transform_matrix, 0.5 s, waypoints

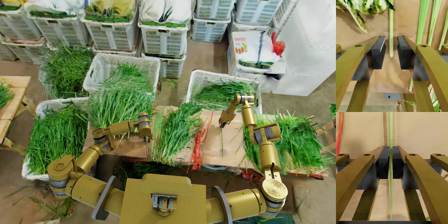R 597 -396 31, 0 -1 -100, -2 -100 1, 5. L 430 166 20, 1 0 -100, 2 -100 0, 18. Camera -128 2 1420, 50 2 -86, 8 -100 3
right matrix: 1.000 -0.020 0.000 0.597 -0.020 -1.000 -0.006 -0.396 0.001 0.006 -1.000 0.031; gripper: 0.005
left matrix: 1.000 0.019 0.007 0.430 0.019 -1.000 -0.001 0.166 0.007 0.001 -1.000 0.020; gripper: 0.018

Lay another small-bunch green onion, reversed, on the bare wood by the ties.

right matrix: 1.000 -0.010 0.000 0.597 -0.010 -1.000 -0.003 -0.396 0.000 0.003 -1.000 0.031; gripper: 0.016
left matrix: 1.000 0.013 0.005 0.432 0.013 -1.000 -0.013 0.168 0.005 0.013 -1.000 0.024
